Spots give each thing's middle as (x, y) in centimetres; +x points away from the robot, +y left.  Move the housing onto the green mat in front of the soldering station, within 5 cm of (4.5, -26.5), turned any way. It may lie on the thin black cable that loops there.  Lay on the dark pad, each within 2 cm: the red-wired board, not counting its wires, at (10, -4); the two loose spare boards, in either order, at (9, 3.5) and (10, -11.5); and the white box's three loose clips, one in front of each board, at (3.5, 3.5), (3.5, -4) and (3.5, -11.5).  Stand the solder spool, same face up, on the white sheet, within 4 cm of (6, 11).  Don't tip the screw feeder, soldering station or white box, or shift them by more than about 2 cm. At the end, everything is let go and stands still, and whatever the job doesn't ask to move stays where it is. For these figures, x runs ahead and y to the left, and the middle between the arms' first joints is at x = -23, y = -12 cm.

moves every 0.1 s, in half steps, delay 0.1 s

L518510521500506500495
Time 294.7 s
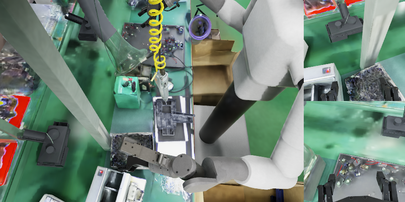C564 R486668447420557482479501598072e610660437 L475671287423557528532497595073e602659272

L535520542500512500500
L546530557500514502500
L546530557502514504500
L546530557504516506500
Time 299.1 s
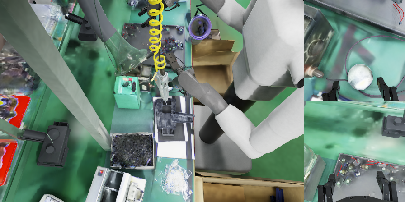C564 R486668447420557482479501598072e610660437 L523713385479585549592500540068e591666297

hold
L500504504
L500510504
L502510502
L502512502
L502514502
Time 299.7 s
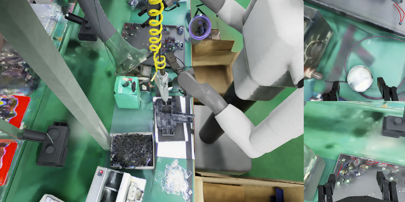C564 R486668447420557482479501598072e610660437 L523715386479585549592500539068e591666297

L502512502
L502512502
L500514502
L500512500
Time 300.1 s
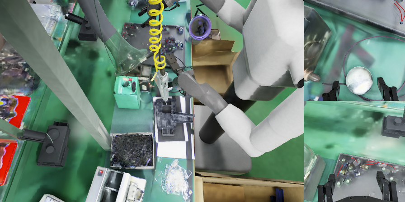C564 R486668447420557482479501598072e610660437 L523717387479585549592500539068e592666298

L500512500
L500512502
L502512502
L502512502
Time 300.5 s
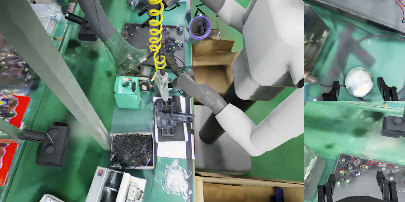C564 R486668447420557482479501598072e610660437 L523719387479585549592501539068e592666299

L500514502
L502512502
L502510500
L500510500
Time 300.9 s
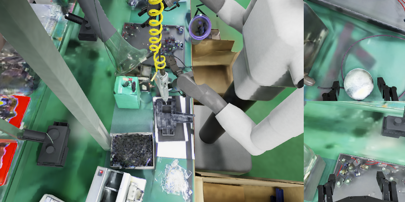C564 R486668447420557482479501598072e610660437 L523721388479585549592501539068e593666300

L500512498
L500512498
L502512498
L500510500
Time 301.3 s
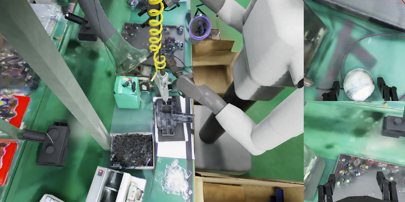C564 R486668447420557482479501598072e610660437 L523723388479584549592501539068e593666300

L500500500
L500500500500500500500
hold
hold
